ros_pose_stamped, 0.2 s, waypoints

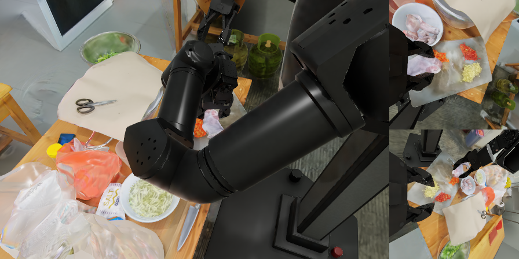R 341 -231 175, 20 58 -79, 95 -32 0, 54. L 259 -23 68, 16 -26 -95, -91 -42 -3, 45. Camera 115 524 715, 21 -58 -78, -94 -34 0
right_pose: {position: {x: 0.3408, y: -0.2308, z: 0.1752}, orientation: {x: -0.769, y: -0.552, z: -0.262, w: 0.187}}
right_gripper: {position: 0.0537}
left_pose: {position: {x: 0.2587, y: -0.0234, z: 0.0684}, orientation: {x: 0.832, y: -0.532, z: 0.138, w: 0.069}}
left_gripper: {position: 0.0453}

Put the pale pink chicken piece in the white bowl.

right_pose: {position: {x: 0.3389, y: -0.2550, z: 0.1770}, orientation: {x: -0.774, y: -0.542, z: -0.269, w: 0.185}}
right_gripper: {position: 0.0542}
left_pose: {position: {x: 0.2545, y: -0.0772, z: 0.0547}, orientation: {x: 0.825, y: -0.546, z: 0.122, w: 0.077}}
left_gripper: {position: 0.0351}
